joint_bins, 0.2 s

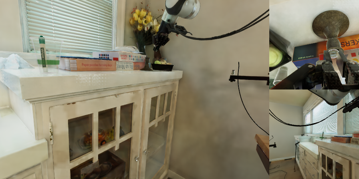R joints -21 20 -10 -91 4 142 0, 685 -391 143, 43 -25 -87, 51 86 0, 16. Camera 396 509 63, 42 -89 -20, -90 -44 6

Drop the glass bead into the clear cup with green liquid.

134 124 130 123 124 131 133 0
